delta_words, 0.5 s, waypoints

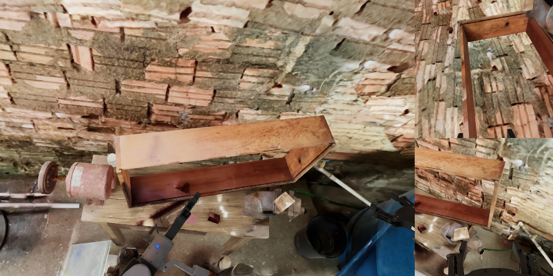R 597 741 238, -35 58 74, 90 0 43, 70. L 73 870 266, 54 -1 84, -12 99 9, 69. Camera 1179, 11 87 48, 99 -13 0

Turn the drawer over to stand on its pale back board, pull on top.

L left 10 up 15 tipaway 6 ccw 1 tipleft 7 open 1
